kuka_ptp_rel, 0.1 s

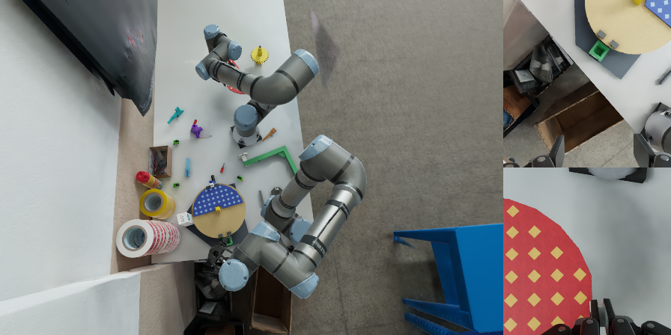R joints -156 -70 -134 -79 96 -167, 3 -579 129, 0 25 -97, 98 17 5, 9. L joints -65 -61 -102 -108 90 85, 296 299 391, 0 -1 -100, -87 -50 1, 66. Camera 219 244 1429, -11 -24 -96, -91 42 0

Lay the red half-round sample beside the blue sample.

R: PTP_REL {A1 0.84, A2 -0.03, A3 0.49, A4 -0.22, A5 -0.06, A6 -0.02}
R: GRIP(0.4)
